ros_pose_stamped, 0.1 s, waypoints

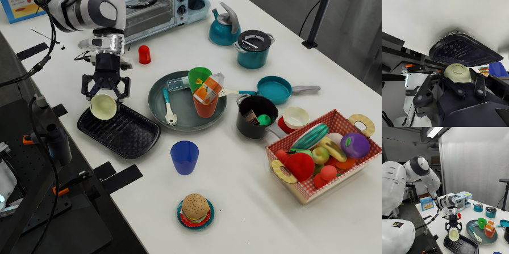R 361 47 72, -52 -62 -59, 76 -64 0, 76. Camera 102 -756 982, 37 51 -78, 81 -58 0
pose: {position: {x: 0.3615, y: 0.0471, z: 0.0719}, orientation: {x: 0.808, y: 0.375, z: -0.412, w: 0.193}}
gripper: {position: 0.0755}

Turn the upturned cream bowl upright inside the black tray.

pose: {position: {x: 0.3580, y: 0.0476, z: 0.0491}, orientation: {x: 0.810, y: 0.373, z: -0.412, w: 0.189}}
gripper: {position: 0.0601}
